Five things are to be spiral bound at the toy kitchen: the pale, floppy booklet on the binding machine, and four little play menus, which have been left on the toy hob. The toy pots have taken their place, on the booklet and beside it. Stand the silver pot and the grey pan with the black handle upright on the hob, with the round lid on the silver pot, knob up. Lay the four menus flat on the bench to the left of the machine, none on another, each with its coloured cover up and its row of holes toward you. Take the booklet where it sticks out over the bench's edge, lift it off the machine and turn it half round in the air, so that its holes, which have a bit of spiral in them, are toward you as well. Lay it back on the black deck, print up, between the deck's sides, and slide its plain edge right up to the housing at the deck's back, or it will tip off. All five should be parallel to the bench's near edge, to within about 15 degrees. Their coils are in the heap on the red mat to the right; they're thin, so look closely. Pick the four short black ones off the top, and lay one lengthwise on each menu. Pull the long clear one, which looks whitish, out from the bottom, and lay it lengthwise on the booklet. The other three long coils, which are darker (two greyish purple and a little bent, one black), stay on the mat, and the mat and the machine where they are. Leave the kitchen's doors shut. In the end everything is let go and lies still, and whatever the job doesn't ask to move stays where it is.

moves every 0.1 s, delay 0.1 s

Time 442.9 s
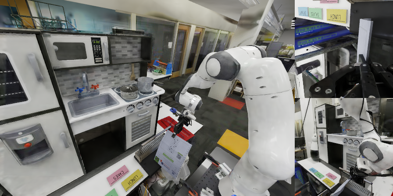C529 R558665406450573453553568550002e588519368

R489490498494502505497
R490492498495501505497
R493494498496501504497
R496497497497500502497
R498499498
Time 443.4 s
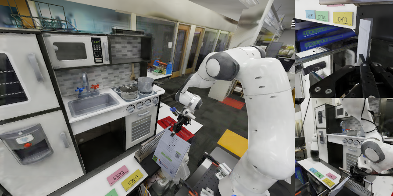C529 R556663406447569451551572546002e588520369

hold
hold
hold
hold
hold
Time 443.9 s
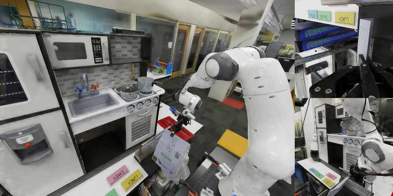C529 R555663406446568450550573546002e588520369

hold
R504513506498503502497
R506525513496506505497
R506529515496507506497
R508537519495507507497
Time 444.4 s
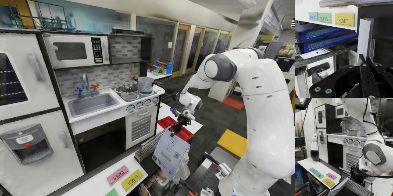C529 R556665407443566451551575542002e589523372

R507542520495506508497
R506545523496505509497
R503539518498503507497
R503542517499502507497
R504546518499501506497
